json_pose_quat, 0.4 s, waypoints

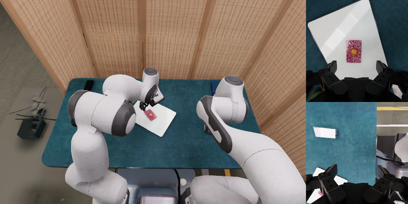R 316 -247 293, -7 1 -100, -100 -1 7, 85. L 516 76 127, 0 1 -100, -67 74 0, 85. Camera -148 37 1136, 57 2 -82, 7 -100 3
{"right": {"position": [0.316, -0.247, 0.293], "rotation": [0.021, 0.710, -0.703, -0.025], "gripper": 0.085}, "left": {"position": [0.516, 0.076, 0.127], "rotation": [0.003, -0.358, 0.934, 0.002], "gripper": 0.085}}

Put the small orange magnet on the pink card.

{"left": {"position": [0.502, 0.079, 0.127], "rotation": [0.000, -0.358, 0.934, -0.001]}}
